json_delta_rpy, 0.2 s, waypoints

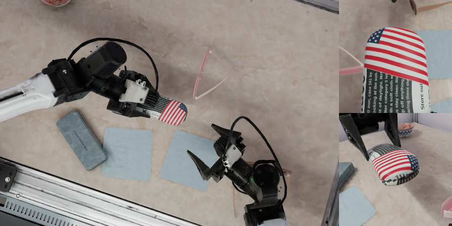R 254 -153 148, 39 89 -22, 90 -42 -11, 85. L 301 4 151, -1 -79 -62, -100 2 -2, 57. Camera 165 -94 1125, 13 4 -99, 31 -95 0

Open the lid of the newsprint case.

{"right": {"position": {"x": -25.9, "y": 7.3, "z": 12.1}, "rotation": {"roll": 2.7, "pitch": -8.2, "yaw": 9.6}}, "left": {"position": {"x": -34.0, "y": -16.9, "z": 12.7}, "rotation": {"roll": -3.1, "pitch": 0.8, "yaw": -14.4}, "grip": 0.49}}
